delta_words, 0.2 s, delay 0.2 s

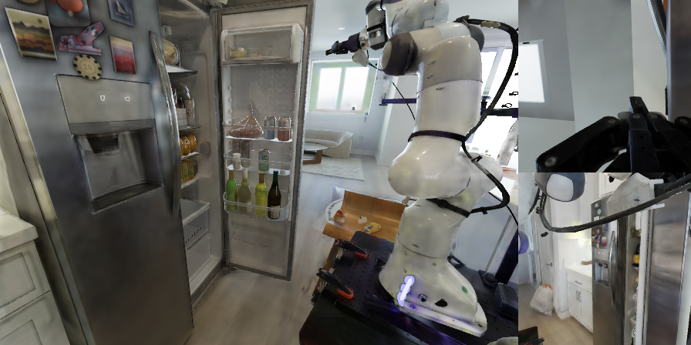R 354 -275 1230, -70 17 69, -71 -7 -70, 0. Camera 1254, 1 30 95, 100 -2 0

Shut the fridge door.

R left 70 down 7 away 27 tipaway 10 ccw 13 tipleft 7
